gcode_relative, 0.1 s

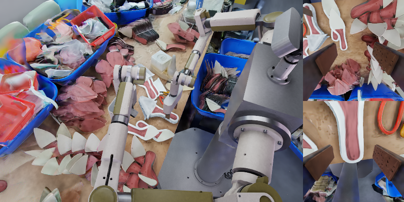R 334 -87 60, 0 0 -100, -13 -99 0, 73. L 463 167 280, 0 0 -100, 5 100 0, 69. Camera 175 547 1073, 24 -53 -81, -91 -41 0

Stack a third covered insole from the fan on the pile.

T1 G91 G1 X14.1 Y-9.0 Z12.3 A0.0 B0.0 C-3.0 S73.9
T2 G91 G1 X0.0 Y0.0 Z0.0 A0.0 B0.0 C0.0 S67.6
